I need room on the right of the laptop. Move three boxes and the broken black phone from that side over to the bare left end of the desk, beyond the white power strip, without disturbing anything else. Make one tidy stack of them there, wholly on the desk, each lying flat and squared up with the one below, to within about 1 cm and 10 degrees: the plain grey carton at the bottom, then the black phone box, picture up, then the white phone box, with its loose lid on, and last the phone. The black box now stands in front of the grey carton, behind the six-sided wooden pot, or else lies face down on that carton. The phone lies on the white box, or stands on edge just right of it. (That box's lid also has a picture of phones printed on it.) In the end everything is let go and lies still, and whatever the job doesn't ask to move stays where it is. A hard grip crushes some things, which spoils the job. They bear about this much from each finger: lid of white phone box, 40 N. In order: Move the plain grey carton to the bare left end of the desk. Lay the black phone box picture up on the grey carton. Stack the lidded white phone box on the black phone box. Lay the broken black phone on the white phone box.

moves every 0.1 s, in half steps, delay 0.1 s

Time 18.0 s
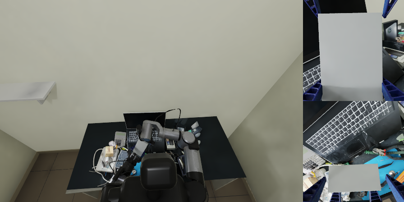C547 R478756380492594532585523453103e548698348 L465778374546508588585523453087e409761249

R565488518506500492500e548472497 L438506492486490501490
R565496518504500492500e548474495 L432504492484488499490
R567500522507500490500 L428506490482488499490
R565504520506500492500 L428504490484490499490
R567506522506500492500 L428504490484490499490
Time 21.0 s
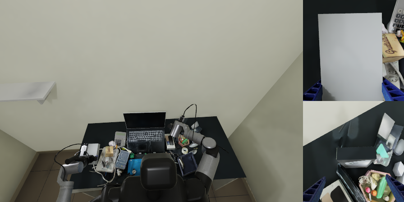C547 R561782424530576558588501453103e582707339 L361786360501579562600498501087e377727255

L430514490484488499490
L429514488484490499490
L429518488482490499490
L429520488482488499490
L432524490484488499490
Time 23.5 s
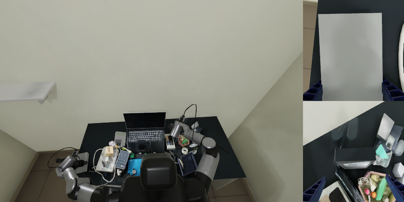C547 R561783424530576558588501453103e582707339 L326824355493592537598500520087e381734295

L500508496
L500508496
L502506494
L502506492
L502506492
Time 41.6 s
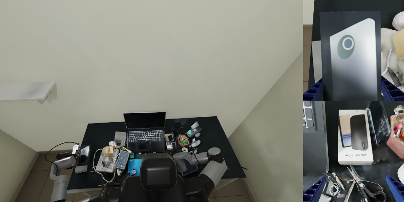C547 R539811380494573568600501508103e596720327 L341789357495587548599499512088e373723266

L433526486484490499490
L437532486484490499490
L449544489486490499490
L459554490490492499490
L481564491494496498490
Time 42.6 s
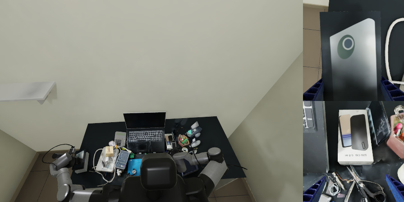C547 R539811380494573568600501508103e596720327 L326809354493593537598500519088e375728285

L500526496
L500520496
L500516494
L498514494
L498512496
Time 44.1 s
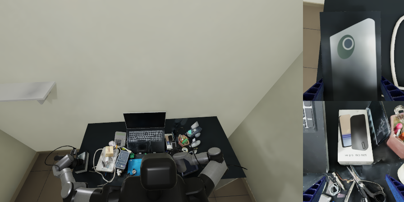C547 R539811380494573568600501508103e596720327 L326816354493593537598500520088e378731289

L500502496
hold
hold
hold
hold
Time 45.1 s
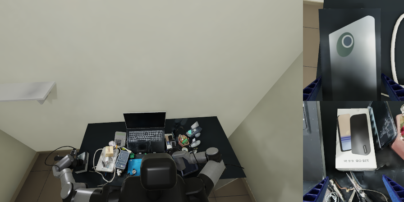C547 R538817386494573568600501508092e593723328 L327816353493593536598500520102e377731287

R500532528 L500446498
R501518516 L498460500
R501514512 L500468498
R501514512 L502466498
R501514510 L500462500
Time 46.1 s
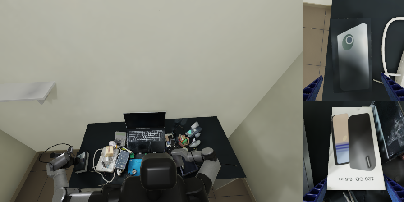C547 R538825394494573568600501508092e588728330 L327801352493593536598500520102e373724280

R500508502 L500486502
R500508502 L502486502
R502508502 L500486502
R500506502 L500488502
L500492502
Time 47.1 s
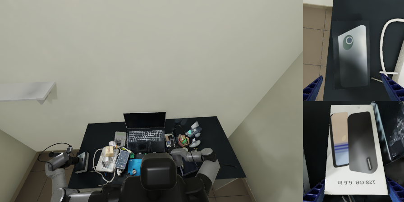C547 R538827395494573568600501508092e588729330 L327797352493593537598500520102e373723278

hold
hold
R500500500500498500479 L514496501502506500500
R500500500500498500479 L530490502502512498500
R502500500500500498488 L546486503504518498500
R502500500500500498488 L554484503504522496500
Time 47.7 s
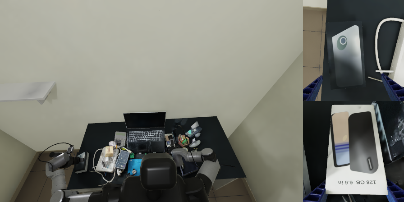C547 R538827395494573568600501508083e588729330 L331796352496592538599499514102e372722276

R500480498500500500488 L558484503504524496500
R500460494 L558484503504522496500
R501444484 L558486503506522496500
R500440472 L560486502506524496500
R502444460 L560488502504524496500
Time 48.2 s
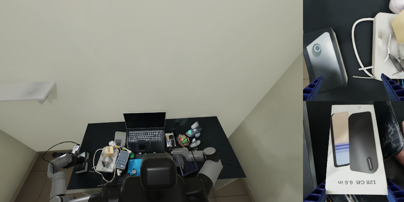C547 R540818391495574567600500508083e592724328 L347791353508590543600495491102e372722269

R503446456 L560488504504522496500
R505448452 L560490504504522496500
R503448452e532480474 L560490502504524496500
R503448454e530482474 L560492502506524496500
R503450452 L560492502506522496500
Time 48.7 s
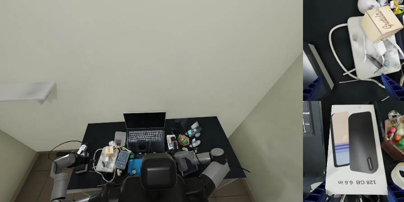C547 R542806378494574567600500508083e600717324 L362788354520588544595493471102e373723266

R497450454502494500490 L560492502504522494500
R489450453502488502490 L560490504504524494500
R475454456500478500490 L560492504506524496500
R462456460500472500490 L562494504506524496500
R448464467500466502490 L562494502504522496500
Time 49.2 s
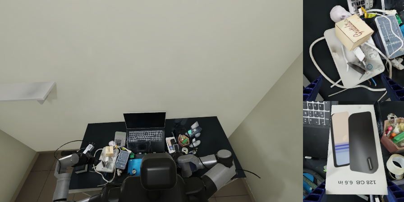C547 R539795368487574567598500519083e605711319 L375786355531585543588492453102e374724265

R443474475500462500490 L562492504504522496500
R441480484502460500490 L562492504504524496500
R440484490502460500490e500492500 L562494504504524494500
R440490492500462500490e498494504 L562494504506524494500
R440490498500462502490 L562494502506524496500
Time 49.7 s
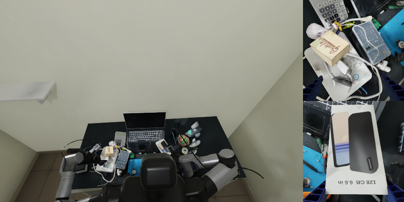C547 R523790362463574556584501554083e605705319 L392783356543581539575492434102e374727267

R438490502502462502490 L562492502504524496500
R440494504502462500490 L564492504504524496500
R438496504502462500490 L562494504504524496500e509524521
R440496506502462500490 L562494502504524494500e509526521
R440498504500462500490 L562492504506524494500
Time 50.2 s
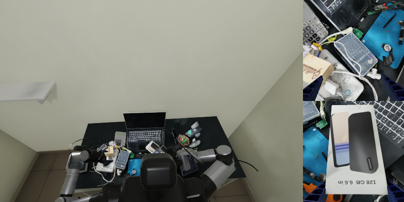C547 R508789361446573542562501578083e601703325 L406781356552579533561492421102e375729271

R440496506500462500490 L562492504506524496500
R440496506502462500490e458482540 L562494504506524496500
R441496509502462500490e452480539 L562492504504524496500
R442498507502462500490 L562492502504524496500
R441496511504462500490 L564492502506524494500e514526533
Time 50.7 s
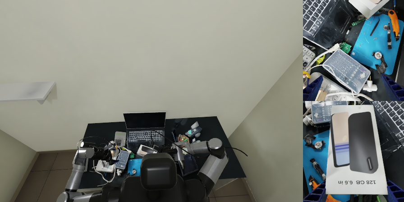C547 R492789361435573520531502595083e590698334 L420779357561576525543495410102e376733277

R441498509502462498490 L564494502506524494500e518530533
R449498513502466498490e459522524 L558492503504522496500
R459498510502474500490e491550512 L536494502502514498500
R452492503500476504490e493560510 L532496502502512498500
R458494504500480502490 L534498502504514498500
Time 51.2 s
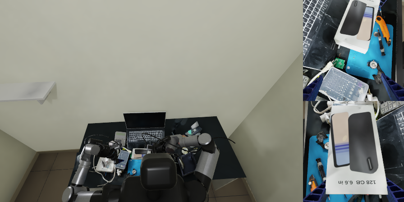C547 R480789361432574500500500600083e578697342 L434777358567573516526497403102e379737284

R468496504500482502490 L534498502504512498500
R474496504500486502490 L526498500502510498500e515518517
R484498505500494500490 L516498499500506498500e513518513
R490498503500496500490 L512498503502504498500
R492496502 L512498503502504500500
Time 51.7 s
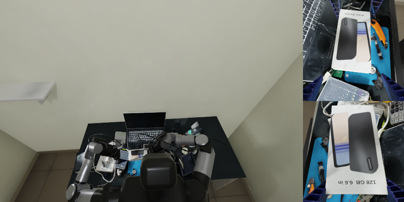C547 R475789362433574493490500600083e574704343 L439777358569571512519499402102e382739288

R492496502500498502490 L514498503502506500500
R494498500500496500490 L514500501
R494498500 L512502501500504500500
R492498500 L512500501500506500500
R492496502500496502490 L512500501
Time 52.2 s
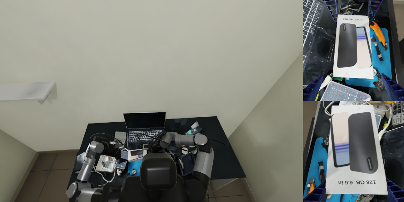C547 R473789362433574491488501599083e573705344 L442776358569571510515500401102e382740290

R494496502 L508500500
R496498502 L504500498
hold
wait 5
L514516501
L528532504
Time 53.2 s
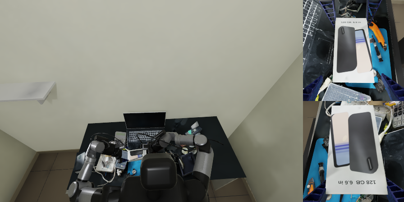C547 R473788362433573490486501599083e573705344 L443777358570571510514500401102e383740291

L536536502
L532530502
L526524502
L520520503
L518516503
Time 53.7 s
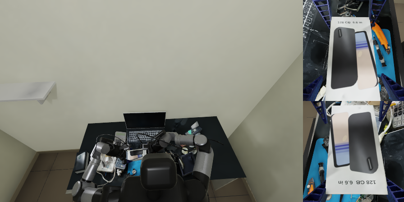C547 R473788362433573490486501599083e573705344 L450785359570571509514500401102e386745291

L514512503
L512510503
L510508503
L508506502
L508506502
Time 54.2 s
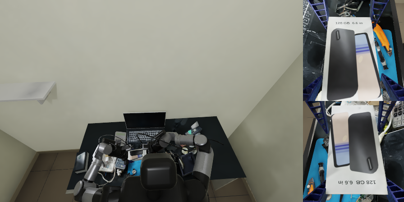C547 R473788362433573490486501599083e573705344 L453788359570571509514500401102e388746291

L508506502
L508506502
L506504502
L504502502
hold
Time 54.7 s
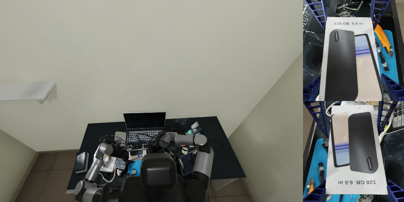C547 R473788362433573490486501599083e573705344 L454789359570571509514500401102e388747291

hold
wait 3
L500500502500500500468
L500500502500500500468
L500500500500500500480
L500500500500500500487
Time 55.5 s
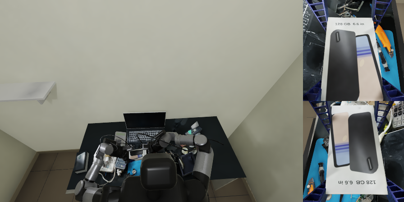C547 R473788362433573490486501599083e573705344 L455789359570571509514500401083e389747292

L500500500500500500487
L500500500500500500487
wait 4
R500500500500500500521
R500500500500500500521
R502500500500500500515
hold
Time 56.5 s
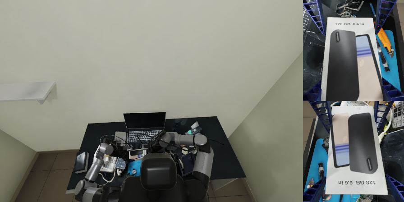C547 R472788362432573490486501599102e573705344 L454789359570571510514500401083e389747292

hold
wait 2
R506496500
R510490501
R526472504 L492500500500498500490
R538456504 L486500499500494500490
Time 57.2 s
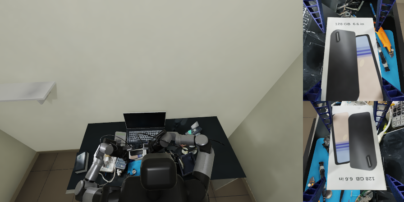C547 R475786362433573490486501599103e576704343 L454789359570571510514499401083e388747290

R545450511500504498500 L460498500502486500490
R547452511500506498500 L440498498502478500490
R553466519498516498500e548482473 L428500498500476502490
R559480525498526496500e546484471 L430500498500476500490
R560494528496532494500 L428500500502474500490
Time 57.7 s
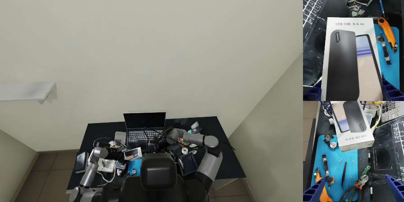C547 R489776367433575497498502600103e586697337 L441789359567571522531500405083e385745281

R560498528496534494500 L428500498500474502490
R562502530496536494500 L428498498500474502490
R562504532496536494500 L428498498502474500490
R560508532494536494500 L428500496500474500490
R560508532494538494500 L428500498500476500490
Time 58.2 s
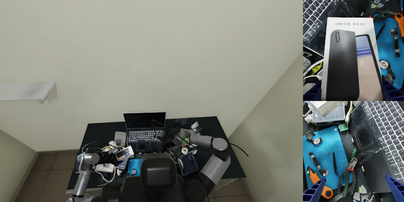C547 R503776374439578513528506596103e594692331 L425789358561571535550500413083e383743270

R560508532496538492500 L428500500500476500490
R560508532496536492500 L426500498500474500490
R560508532496536494500e515500485 L428498498500474500490
R562510534496538494500e513504487 L428500498500474500490
R558512535494538494500 L428500498502474500490
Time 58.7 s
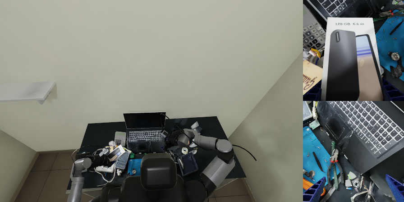C547 R519778383451582530560507580103e597688327 L407789358552571547568499426083e382742261

R556514537494536492500 L428500498500474502490
R556516543496536492500 L426500498500474502490
R552520543496534494500 L426498498502474502490
R551524547496534494500 L426500496500474500490
R549528549496532494500 L426500498500474500490
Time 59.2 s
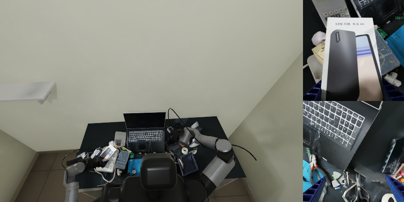C547 R532782393467586540583506556103e596689328 L389789357540571558583500444083e383741256

R541532549496530494500 L426500498500474500490
R539534550496528494500 L426500496500474502490
R531538552496524494500e474538527 L426500496500474502490
R529542554496522496500e472542528 L428500498502474500490
R523540555498522498500 L426500498502474500490
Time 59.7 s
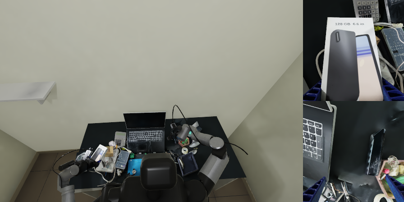C547 R542792407483589543595503532103e589696335 L370789356524571566594500466083e383740254

R525538556498520496500 L426500496500474502490
R525542554496520496500 L424498496500474502490
R527542554496522496500 L426496496500476502490
R522526537498516496500 L426496498500474502490
R513514523500508498500 L426496500500474502490
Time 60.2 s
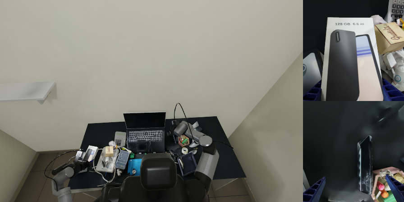C547 R547801419493590543599501516103e580704341 L352790355508571570599499489083e383740254

R505506510 L426500500502476500490
R500502502 L426500500502476500490
L426506498500474502490
L428508500500476502490
L438524498500480502490
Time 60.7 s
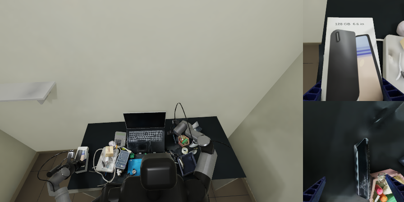C547 R548802420493590543599500515103e578705342 L335792354494571570600499509083e382739257

L446534499500482502490
L470524500500488500490
L488528501
L494532502
L498538498
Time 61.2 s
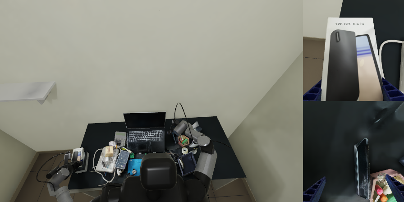C547 R548802421493590543599501514103e578705342 L327800353487571569598500519083e382741261

L498526502
L498520504
L498516504
L500512502
L500510502
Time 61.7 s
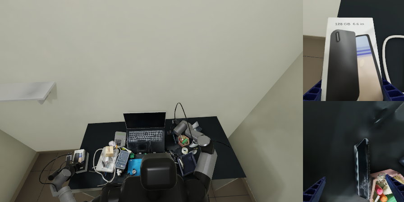C547 R548801421493590543599500514103e578705342 L327806353487571569598500519083e383744263

L498508502
L498508502
L498508502
L500508504
L500504502
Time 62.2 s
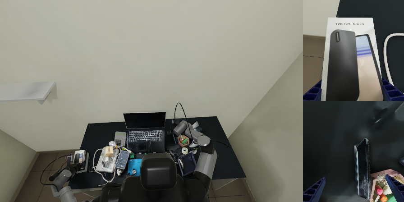C547 R548801421493590543599500514103e578706342 L327809353487571569598500519083e384745264

hold
hold
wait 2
R499516512500500500477 L498498502500500500521
R497530522500500500477 L498498502500500500521
R496546526500502500487 L500492498500500500515
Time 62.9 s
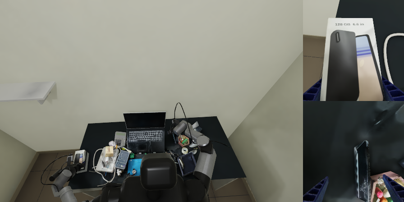C547 R547804423493590543599500515082e575709343 L327809354487571569598500519101e384744263

R500550530 L500486496
R501550524 L501464490
R503542518 L501450486
R503526510 L501462488
R504520506 L503470490
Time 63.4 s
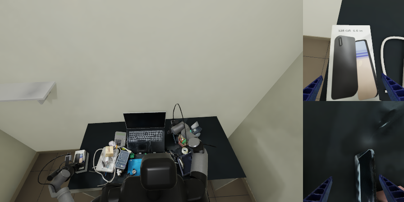C547 R546814428493590543599500515081e566718344 L327801352487571569598500519102e383742260

R502520504 L503470488
R500524502 L501468490
R502518502 L500476492
R502514500 L500482494
R500514500 L500490496
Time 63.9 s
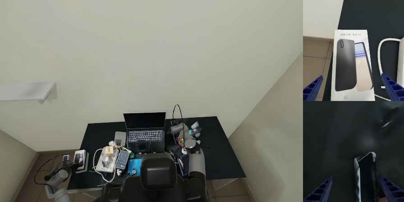C547 R547818430494590544599500514081e560723344 L327795350487571569598500519102e382740257

R498514500 L500494496
R500514500 L500494496
R504512500 L500494496
R502512498 L500496496
R502512500 L500496498
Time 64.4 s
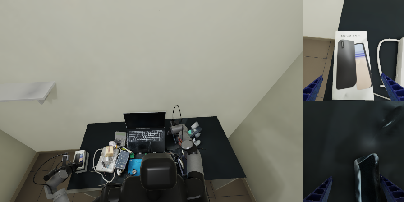C547 R546820430493590544599500515081e555727344 L327793350487571569598500519102e382739256

R500512498e464516496 L500496498
R502508498
R504504498
R500504498
R498504496
